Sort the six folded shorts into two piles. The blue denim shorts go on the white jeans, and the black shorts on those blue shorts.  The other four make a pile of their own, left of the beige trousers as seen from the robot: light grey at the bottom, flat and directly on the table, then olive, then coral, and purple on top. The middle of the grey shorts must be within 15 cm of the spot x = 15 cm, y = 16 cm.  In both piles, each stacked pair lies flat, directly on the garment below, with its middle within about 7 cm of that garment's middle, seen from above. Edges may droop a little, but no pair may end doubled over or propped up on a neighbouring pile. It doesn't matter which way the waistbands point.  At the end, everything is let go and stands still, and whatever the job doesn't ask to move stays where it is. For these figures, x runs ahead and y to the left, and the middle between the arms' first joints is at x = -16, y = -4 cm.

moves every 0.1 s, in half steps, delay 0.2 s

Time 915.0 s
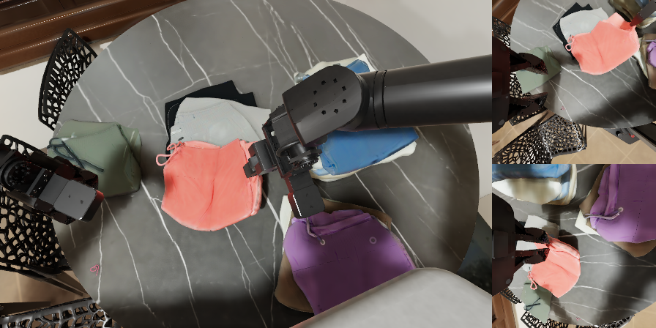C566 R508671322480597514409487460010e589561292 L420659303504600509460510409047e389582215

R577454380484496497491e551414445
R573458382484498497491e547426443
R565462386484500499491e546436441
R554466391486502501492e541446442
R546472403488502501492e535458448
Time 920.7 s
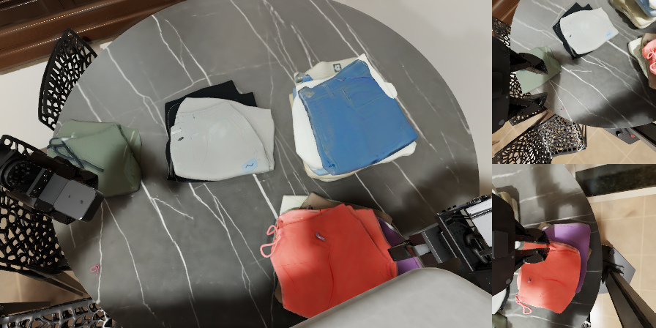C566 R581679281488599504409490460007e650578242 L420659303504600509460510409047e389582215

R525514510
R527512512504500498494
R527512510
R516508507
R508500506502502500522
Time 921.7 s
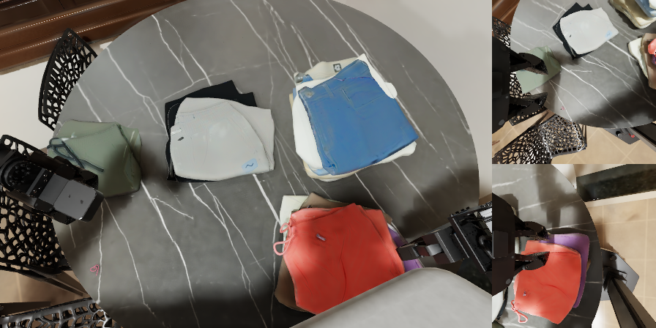C566 R589682283489599507408492461033e651586236 L420659303504600509460510409047e389582215

R439402514
R439404514
R439406514
R441406515
R467442510
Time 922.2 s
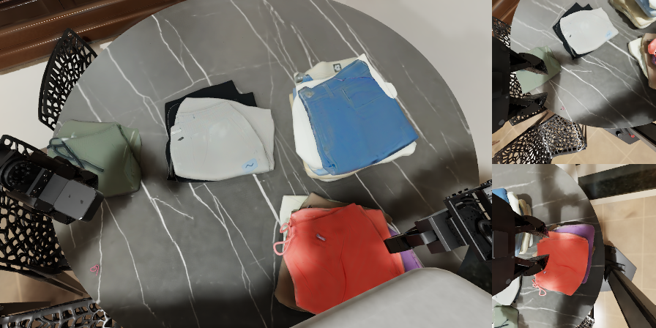C566 R576662284489599507408492462045e649574244 L420659303504600509460510409047e389582215

R492480508
hold
hold
L506502508e501500510
L520512529500496498500e506498536
L545526557498490496500e514500571
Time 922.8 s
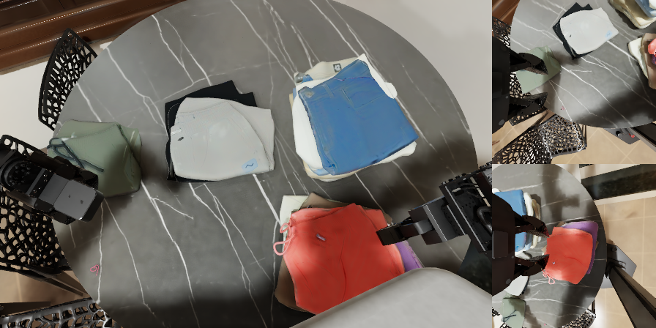C566 R570653286489599508408493461045e646564249 L420659303504600509460510409047e389582215

L568544576498486496500e524504602
L589558589498484496500e539510620
L607572590498482496500e556520632
L619584583498482498500e574530633
L628588570498482500500e589538625
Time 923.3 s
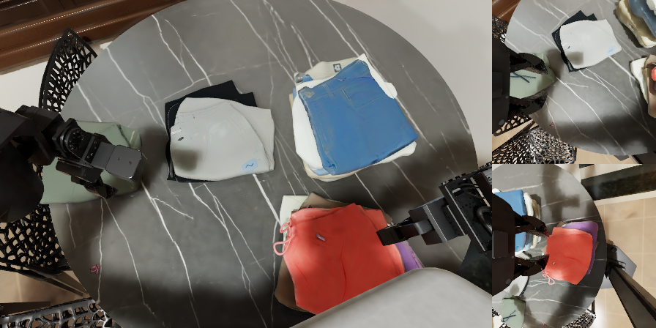C566 R570653286489599508408493461045e646564249 L434668321507599510472511405047e396584236

L631588552498484504500e598542614
L624582533498486504500e601544594
L609570516498488504500e592540571
L582552507498490504500e575534548
L554532501e548522529
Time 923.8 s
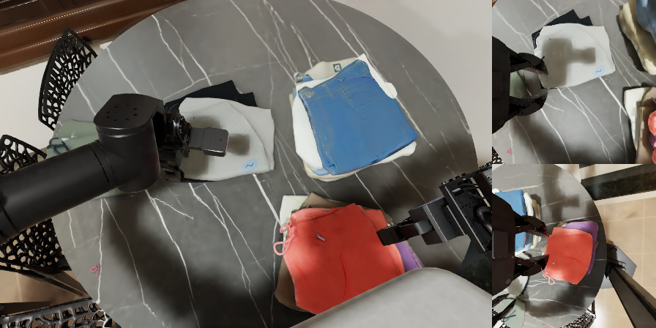C566 R570653286489599508408493461045e646564249 L464688335504599510488511401047e416592263

L524514499e521510511
L506504500
hold
hold
hold
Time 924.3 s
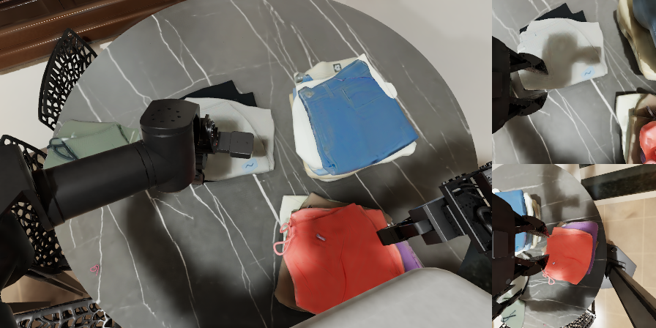C566 R570653286489599508408493461045e646564249 L472693336502600510491510401047e425596269

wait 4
L500500496500498502500
L498500494
L503502490
L501502490500498500500
L497502490
L496502494
L498504496500498500500
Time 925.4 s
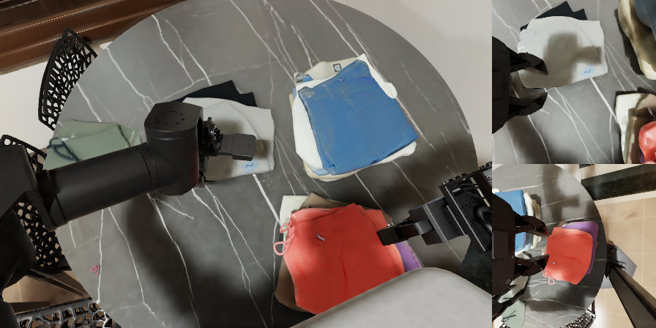C566 R570653286489599508408493461045e646564249 L473693334501600510493510401047e425596269

L498506494
L500508496
L500508498
L498508500
L500506500
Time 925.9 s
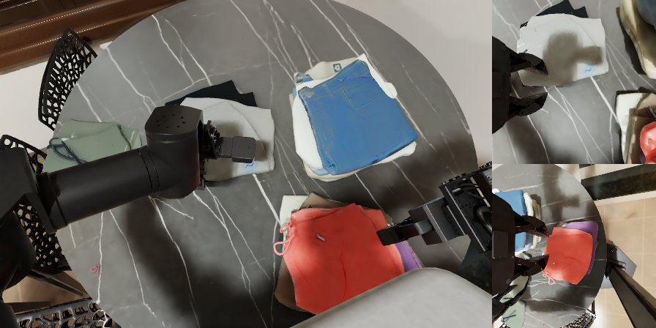C566 R570653286489599508408493461045e646564249 L472695333501600510494510401047e425597268

L500506500
L502506500
L502508500
L500506500
L500506500
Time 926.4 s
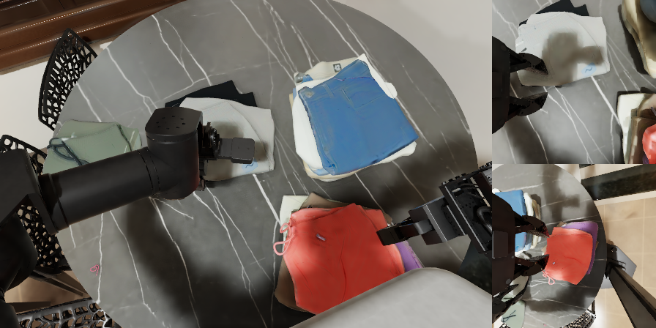C566 R570653286489599508408493461045e646564249 L472696333501600510494510401047e425598268

L500508500
L500510500
L500506500
L500506500
L500508500
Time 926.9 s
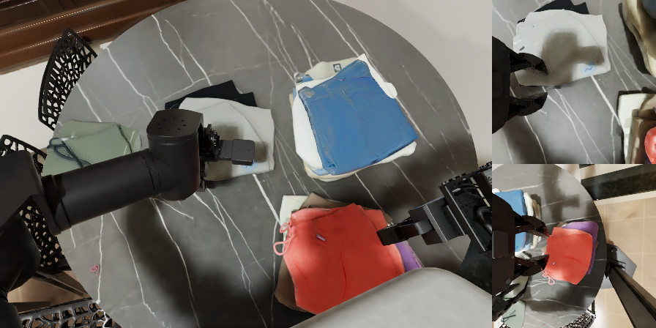C566 R570653286489599508408493461045e646564249 L472698333501600510494510401047e425598268

L500500500
L500500500
hold
hold
hold
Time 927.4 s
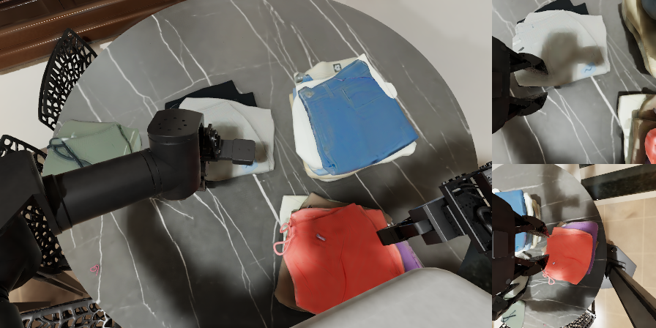C566 R570653286489599508408493461045e646564249 L473698334501599510494510401047e426599268

L500500500500500500460
L500500498500500500460
L498502496500500500463
L496506492498500500481
L496502496498500500492
L496500496498500500492
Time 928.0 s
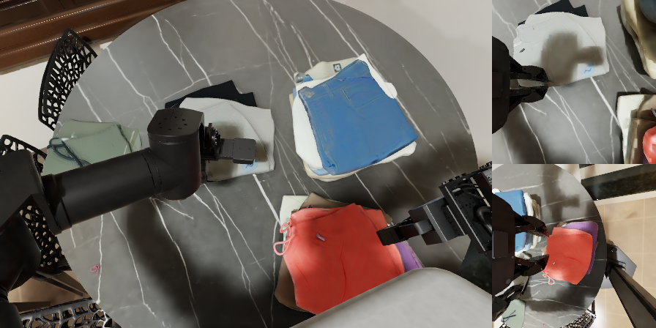C566 R570653286489599508408493461045e646564249 L473697334501599510494510401009e425598268

L496500496500500500492
L496504496
L498508498
L498512498
L500500500
